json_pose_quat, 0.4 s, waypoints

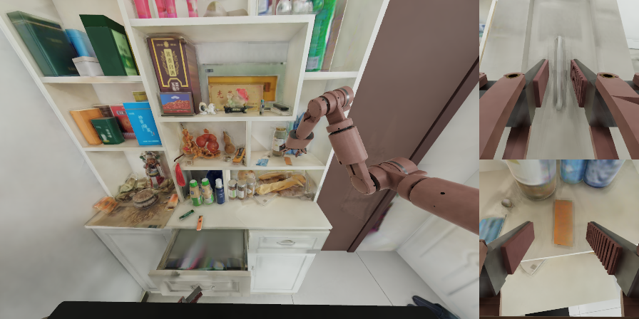R 663 -245 316, 64 -10 -76, -14 -99 1, 58. L 263 180 -118, 75 -65 -10, -13 0 -99, 24. Base. Camera 49 -1 623, 88 2 -48, 1 -100 -1
{"right": {"position": [0.663, -0.245, 0.316], "rotation": [0.028, 0.937, -0.066, 0.342], "gripper": 0.058}, "left": {"position": [0.263, 0.180, -0.118], "rotation": [0.254, -0.336, 0.660, -0.622], "gripper": 0.024}, "base": [0.000, 0.000, 0.000]}

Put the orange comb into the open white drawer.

{"right": {"position": [0.695, -0.255, 0.281], "rotation": [0.027, 0.936, -0.069, 0.343], "gripper": 0.048}, "left": {"position": [0.240, 0.205, -0.099], "rotation": [0.246, -0.346, 0.659, -0.620], "gripper": 0.026}}
